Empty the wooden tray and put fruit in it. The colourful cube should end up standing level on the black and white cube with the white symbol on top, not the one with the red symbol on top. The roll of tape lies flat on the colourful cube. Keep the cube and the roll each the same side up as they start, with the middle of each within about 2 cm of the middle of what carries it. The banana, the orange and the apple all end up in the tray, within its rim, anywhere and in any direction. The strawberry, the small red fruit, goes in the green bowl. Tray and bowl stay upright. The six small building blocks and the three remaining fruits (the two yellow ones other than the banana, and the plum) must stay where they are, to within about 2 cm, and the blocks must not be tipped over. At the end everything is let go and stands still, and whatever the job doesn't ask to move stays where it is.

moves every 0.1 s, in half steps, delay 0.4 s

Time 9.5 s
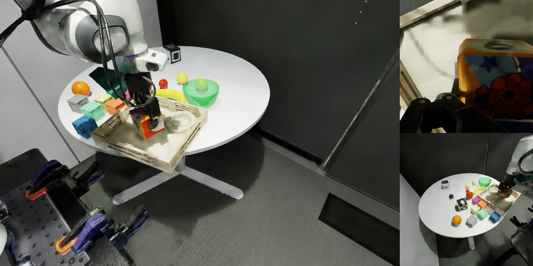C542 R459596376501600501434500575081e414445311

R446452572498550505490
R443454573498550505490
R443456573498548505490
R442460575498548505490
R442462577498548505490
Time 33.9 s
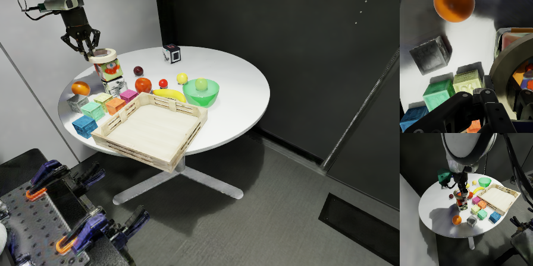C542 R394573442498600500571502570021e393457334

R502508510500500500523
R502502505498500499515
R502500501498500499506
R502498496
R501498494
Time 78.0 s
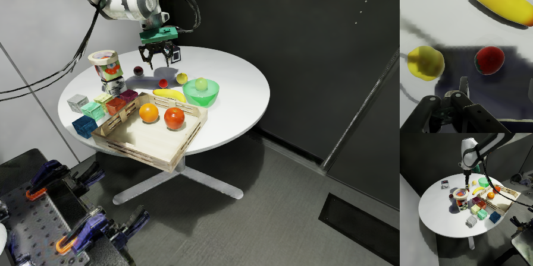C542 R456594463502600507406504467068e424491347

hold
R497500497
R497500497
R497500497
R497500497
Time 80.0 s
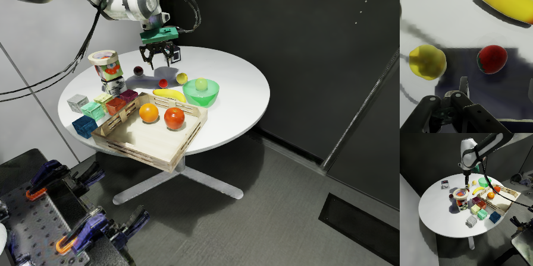C542 R456594463502600507406504467068e424493348

R507558514505500498500
R508552517505500498500
R509548519506500496500
R508542521506500496500
R508538521506500496500
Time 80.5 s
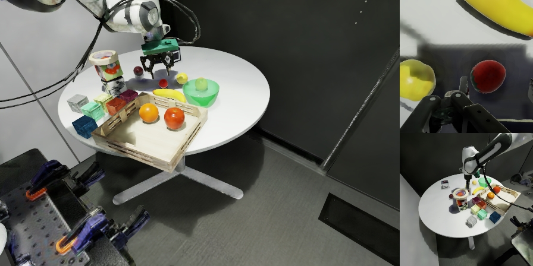C542 R456604461501600505406503467068e425496349

R507534523506500496500
R509532524
R509532524
R509532524
R509526524
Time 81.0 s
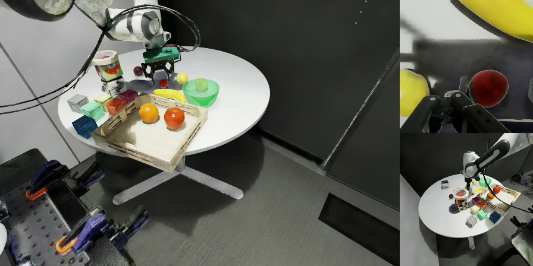C542 R456610460501600506406503467068e425499349

R509520524
R509516524
R509514524
R509512524
R509514524
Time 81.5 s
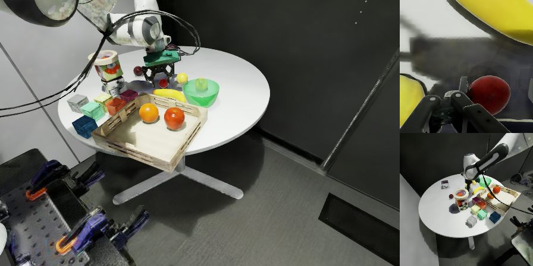C542 R455614460501600506406503467068e425502350

R508512521503502497460
R507508518503502497460
R507502514503502499460
R506496507500500500460
R504494502500500500460
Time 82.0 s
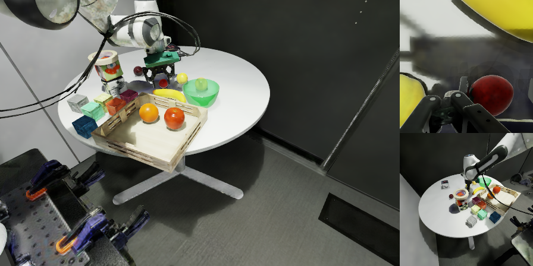C542 R456615461502600507406504467067e425503350

R502496496499500502460
R499498493497500501460
R499498493497500501460
R499498493
R499498493
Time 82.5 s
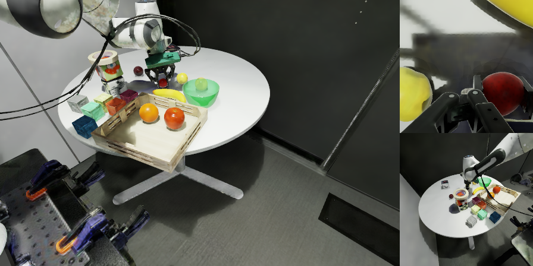C542 R457616464503600509406506468041e424507351

R499498493
R498498495
R499496497
R499496497
R499496497
R498496499
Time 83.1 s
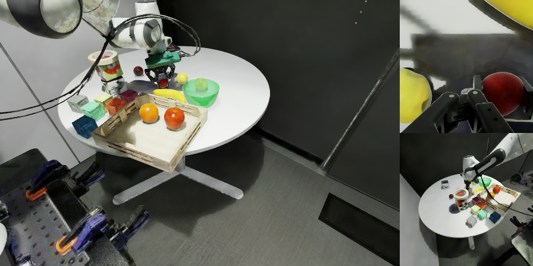C542 R457616463503600508406505468041e424507351

R498496499
R498496499
hold
hold
hold
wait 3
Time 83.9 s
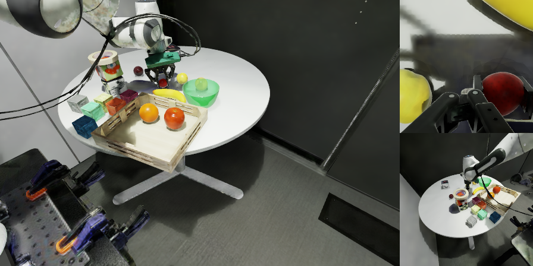C542 R457616463503600508406505468041e424506351

R499478497
R499456497
R508434486
R518422475497500503490
R529422458
R538430449496500505490
R544442441496498505490
R546450437495496506490
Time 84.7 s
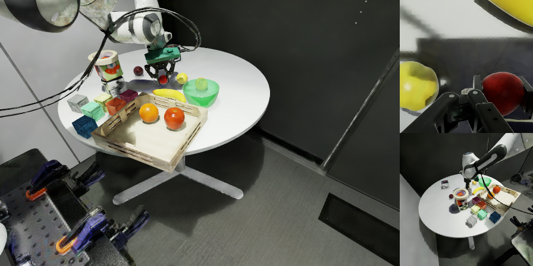C542 R458610463504600508406506468041e424503350

R546458435495496506490
R546460435497496507490
R548464436498496505490
R548466436498496505490
R548466436498496505490
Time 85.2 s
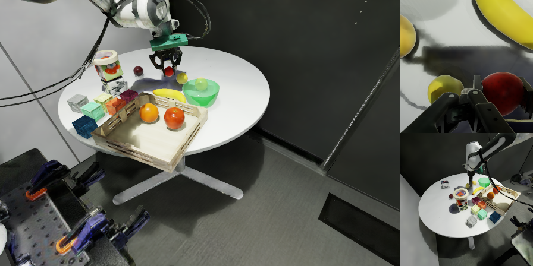C542 R468598456504600505405505469041e428492345

R547468438498496505490
R547468438499496506490
R549470439499496506490
R551472440499494506490
R548474442499494506490
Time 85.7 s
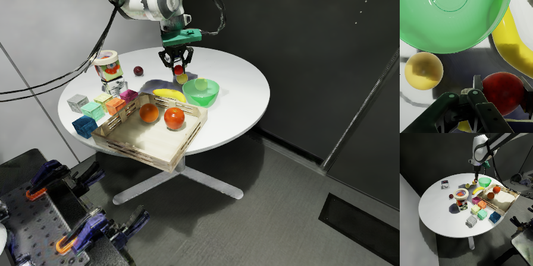C542 R479592446503600502405504470041e432485340

R531482459500496504490
R524488465500496504490
R519492471500496504490
R518494473500496504490
R520494476500496504490
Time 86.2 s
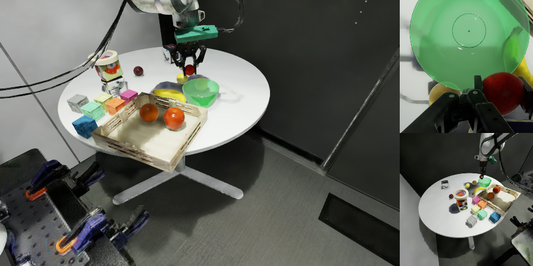C542 R492586433502600500405502469041e436480334

R514494484503496503490
R510500487503496503490
R507504490503496503490
R506506492503496503490
R508508492503496503490
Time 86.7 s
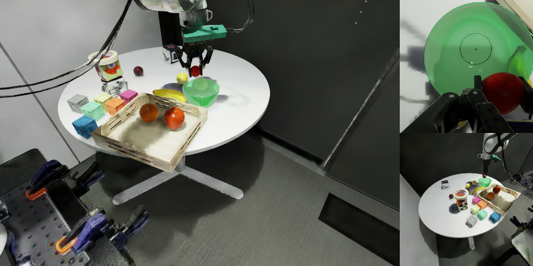C542 R497585428501600498405501469041e438478331

R510510493503496503490
R512512492504496502490
R509510495504496502490
R506508501505496502490
R505506504505496502490
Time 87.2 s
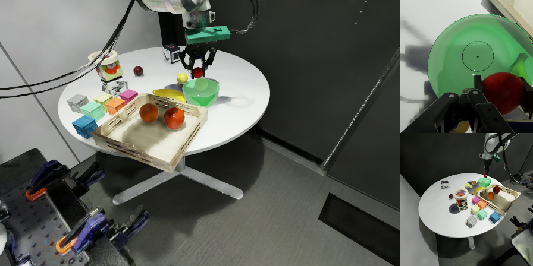C542 R499585425501600498405500469041e439478330

R503504508505496502490
R501504507506496501490
R500504509506496501490
R503504508
R504504506
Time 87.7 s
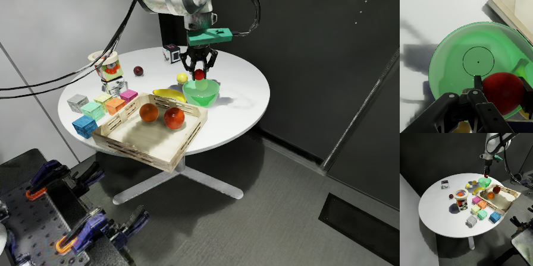C542 R500586423500600497405499469041e440478330

R503502503
hold
hold
hold
hold
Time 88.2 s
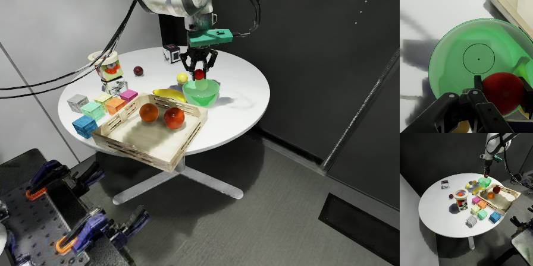C542 R500587424499600499405499468041e440478330

hold
R506516505
R510536511
R511558514
R514578517
R513590519
R513590519
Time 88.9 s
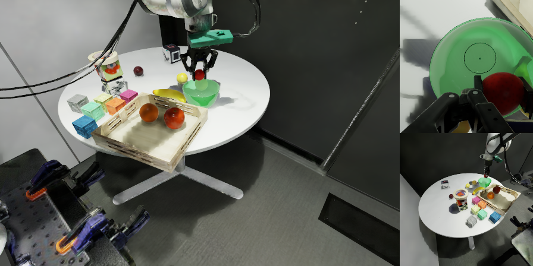C542 R500587424500600500405500467041e440478330

R513568519
R513560519
R513550519
R514546517
R514542517
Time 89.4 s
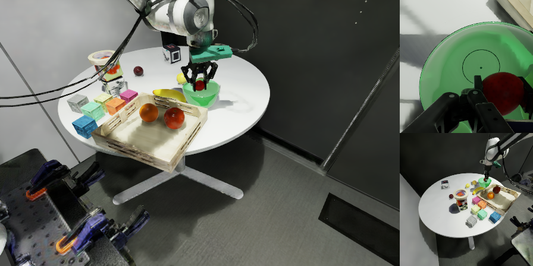C542 R500599424498600500405498468041e442484331

R515540515
R515534515
R513532515
R513530515
R514530513
